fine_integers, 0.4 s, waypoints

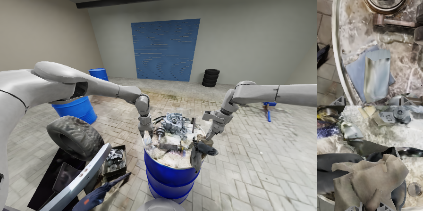R 487 -318 139, 6 12 -99, 89 -47 0, 12. L 539 112 90, 10 0 -99, -5 -100 0, 56. Base. Camera 51 23 669, 86 0 -51, 0 -100 0
48663,-31824,13891,-26236,-15845,-1810,1171,53929,11239,8978,31356,-861,1617,5639,0,0,0

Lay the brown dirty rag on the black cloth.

48631,-31814,11911,-26235,-15840,-1804,0,53945,11253,8971,31359,-859,1624,5790,-1,0,3
